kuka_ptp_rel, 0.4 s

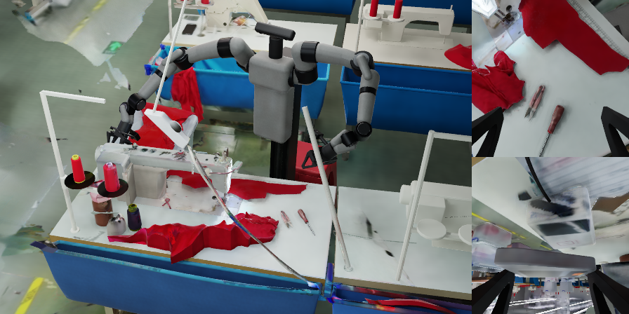R joints -46 63 -62 -57 -98 -14 10, 490 -527 90, 65 -9 -76, 13 99 -1, 67. L joints -81 90 -102 -87 16 -54 -43, 275 338 215, 17 -62 -76, -91 19 -37, 89. Camera 2014 1104 1600, -68 -44 -58, -54 84 0

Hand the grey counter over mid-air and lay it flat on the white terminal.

R: PTP_REL {A1 4.14, A2 -12.78, A3 14.48, A4 14.06, A5 -13.67, A6 -3.50, A7 4.03}
R: GRIP(26.3)
L: GRIP(89.7)
